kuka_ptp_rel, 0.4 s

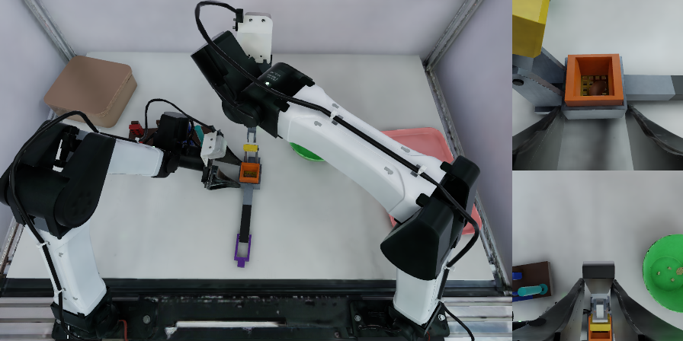R joints 47 116 114 -43 44 33, 422 3 245, 86 -9 -50, -9 -100 2, 20. L joints -19 120 56 16 71 46, 333 38 34, -9 -97 -23, -100 9 0, 58. Camera 1 4 715, 44 -2 -90, 0 -100 2

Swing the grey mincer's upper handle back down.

R: PTP_REL {A1 5.03, A2 -2.81, A3 -1.89, A4 -9.96, A5 -0.68, A6 9.13}
R: GRIP(13.3)
L: PTP_REL {A1 -0.05, A2 0.16, A3 -0.05, A4 -0.50, A5 0.50, A6 0.56}
L: GRIP(44.0)
